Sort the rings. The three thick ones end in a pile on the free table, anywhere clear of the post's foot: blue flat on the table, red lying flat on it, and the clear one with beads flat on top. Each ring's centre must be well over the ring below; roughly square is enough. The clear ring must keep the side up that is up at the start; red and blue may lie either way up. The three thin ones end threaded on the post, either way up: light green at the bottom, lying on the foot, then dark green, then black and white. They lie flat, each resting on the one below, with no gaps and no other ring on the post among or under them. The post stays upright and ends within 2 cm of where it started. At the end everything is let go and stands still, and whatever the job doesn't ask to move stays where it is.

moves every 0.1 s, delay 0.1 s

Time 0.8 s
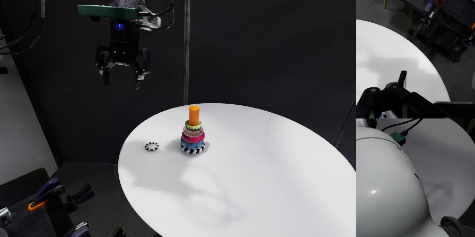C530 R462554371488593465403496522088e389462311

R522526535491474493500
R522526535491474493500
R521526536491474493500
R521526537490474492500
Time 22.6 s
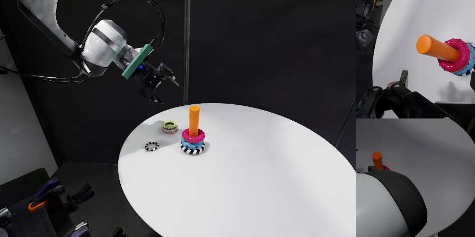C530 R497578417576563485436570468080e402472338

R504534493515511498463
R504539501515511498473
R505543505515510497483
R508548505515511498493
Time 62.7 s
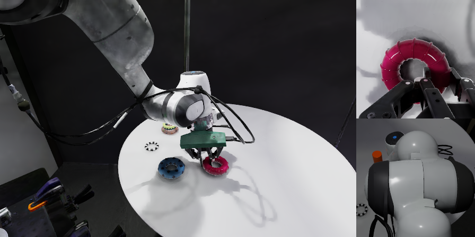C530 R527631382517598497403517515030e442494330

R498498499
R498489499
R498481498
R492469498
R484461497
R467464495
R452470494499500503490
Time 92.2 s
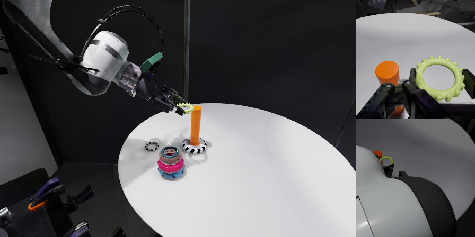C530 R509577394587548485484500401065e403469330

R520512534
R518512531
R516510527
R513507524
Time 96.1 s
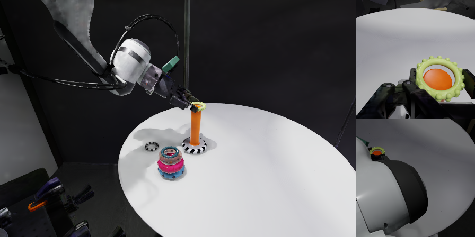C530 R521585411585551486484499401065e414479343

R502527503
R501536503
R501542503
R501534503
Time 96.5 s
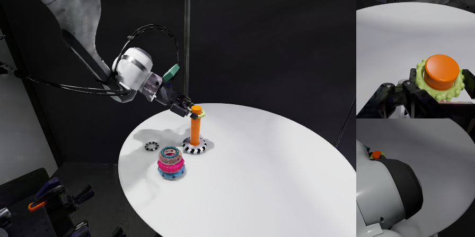C530 R521593411585551486484499401065e416483347

R501536504
R501538505
R501531505
R500533505
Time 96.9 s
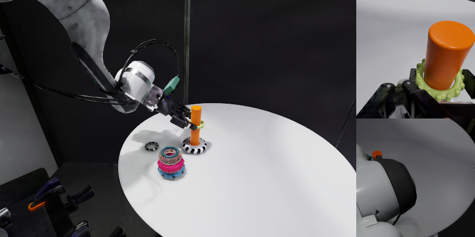C530 R521605411585551486484498401065e420488351

R499532505
R499530505
R498526504
R499521504
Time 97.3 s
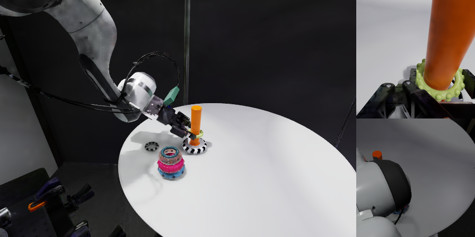C530 R520616411584552486484499401065e422494355

R499516503501500497490
R500511503501500497490
R500506503501500497490
R500504502501500497490
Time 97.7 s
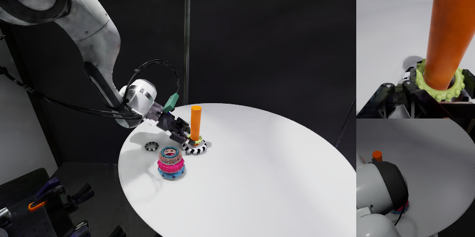C530 R519622411584552486484498401065e424497357

R500503502501500496490
R500504501501500496490
R499505501501500496490
R499504501501500497490
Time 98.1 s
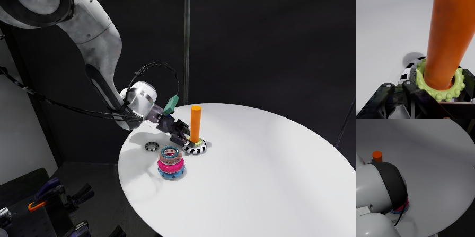C530 R519625411584552486484499401065e425499358

R500501500501500497490
R499501500501500497490
R499501500501500497490
hold
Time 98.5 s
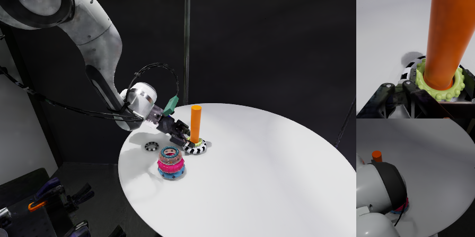C530 R519625411584552486485499401065e425499358

hold
hold
hold
R498501499
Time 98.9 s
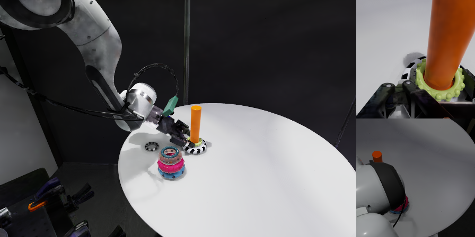C530 R519625411585551487485500401065e424500359

R499501499
R499501499
R499501499
R499501499
R499501499500500500524
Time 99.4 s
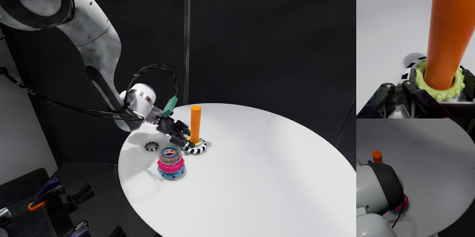C530 R519625411586550487485500401065e424500360

R499501499500500500524
R499501499500500500524
R499500499500500500516
R499499500500500500506
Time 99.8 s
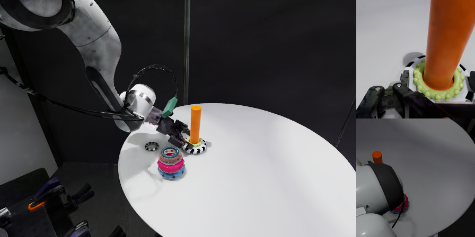C530 R519626411586550487484500401085e424500360

R500497501
R500497501
R500497501
R500497500
R500497500
R500497500
R500497500
R495490501
R490482502
R480467503
R472454503
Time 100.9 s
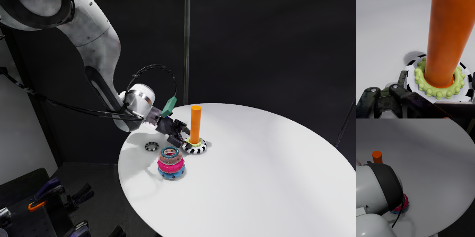C530 R518625412586550487485501401088e423499359

R464442494
R459436484
R459439464
R461445447498502501500
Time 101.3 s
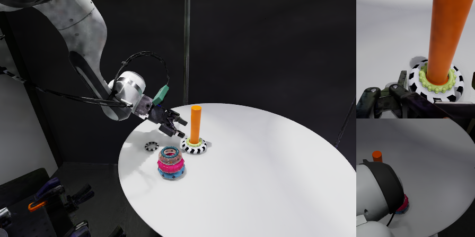C530 R510611414586549489486502401088e416489354

R465461438498502502500
R468474436498502502500
R473484440
R477496445
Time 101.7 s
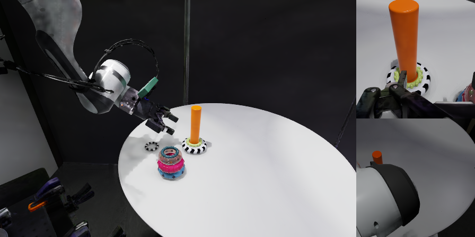C530 R500601400586550487485500401088e409477344

R481504450
R485509456
R491506469
R498508477
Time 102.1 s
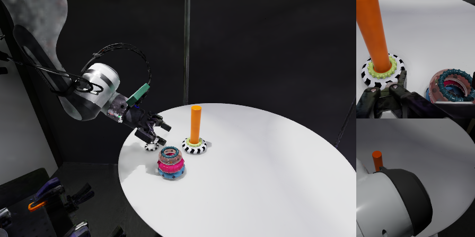C530 R494604387585551487485499401088e406473338

R503508484
R506509486
R507511487
R507510490
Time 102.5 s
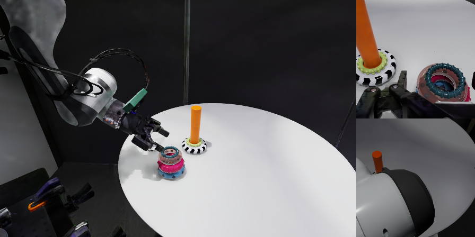C530 R493606382585550487486499401088e406473337

R508510493
R509510495
R511511496
R512512497
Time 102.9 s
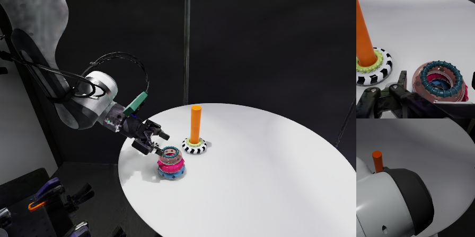C530 R493608380585550487486499401088e407473338

R513512497
R512510499
R511508500
R510505501
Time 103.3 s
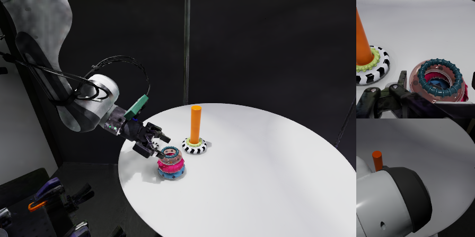C530 R494611379585550487485499401088e408475339

R510504501
R510503501
R510503500
R508503500
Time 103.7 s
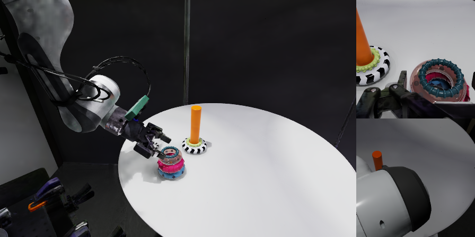C530 R495611379586550487485499401088e409475340

R505503500
R502502501
hold
hold
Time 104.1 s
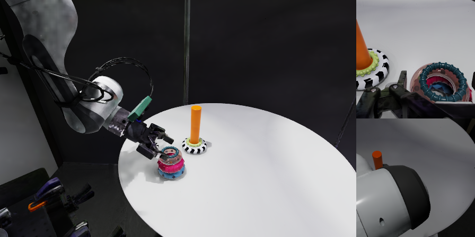C530 R497612379586550486484500401088e410476341

hold
hold
hold
hold
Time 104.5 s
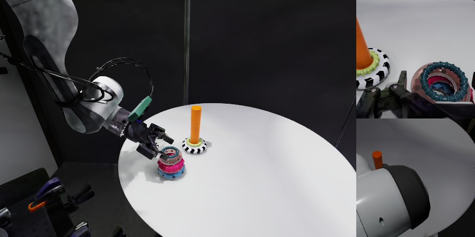C530 R497612380585550486484500401088e410476341

hold
hold
R499499499500500500460
R499499499500500500460
R500499499500500500460
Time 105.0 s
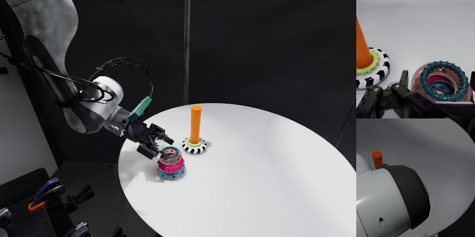C530 R497612380585550487484500401079e410476341

R500499499500500500460
R499499499500500500460
R499499499500500500460
R499499499500500500460
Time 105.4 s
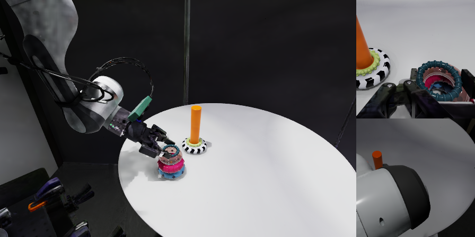C530 R497612380585550487484500401063e410476341

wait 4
R499490499
R499480499
R502460503
R505444506
R511432513
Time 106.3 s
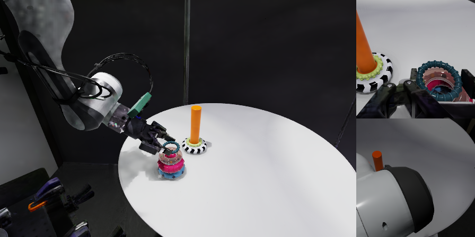C530 R497607381586550488485501401063e408474338

R516427519
R522431527
R528438534
R532460538
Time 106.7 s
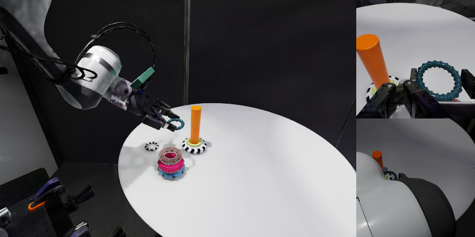C530 R502585387586549488485502401063e402468329

R534481540497500502490
R531497536497501502490
R529510535497501503490
R527517533497501503490
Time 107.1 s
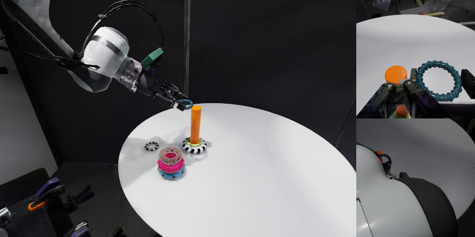C530 R510574397587548488485503401063e402468329

R525518531497501503490
R522517527498501502490
R519515524498501502490
R514513518498501502490
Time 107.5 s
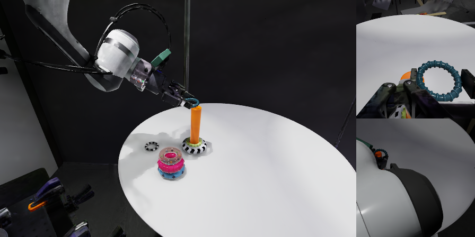C530 R515576403587548488485502401063e406472335

R512512516498501503490
R510511515498501503490
R510511515498501503490
R510511515498500502490
